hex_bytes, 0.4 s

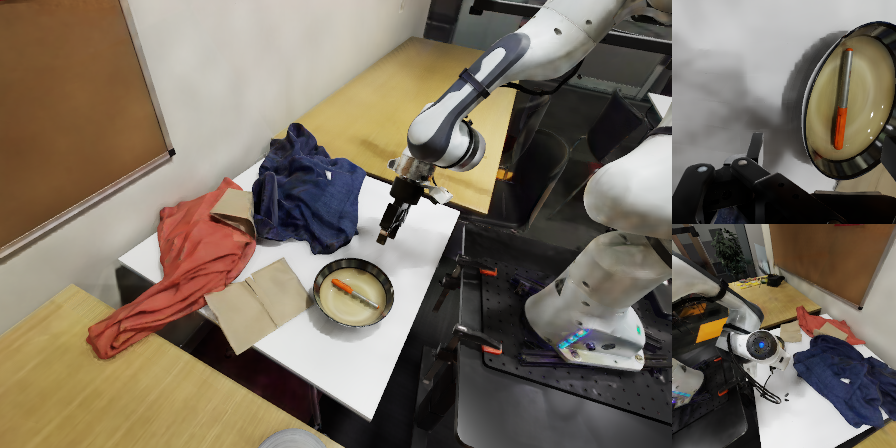R 176 595 575, -26 87 -43, -47 -50 -73, 87. Camera 719, 6 69 73, 100 -8 0

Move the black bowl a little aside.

8038047FA7F77F8807000
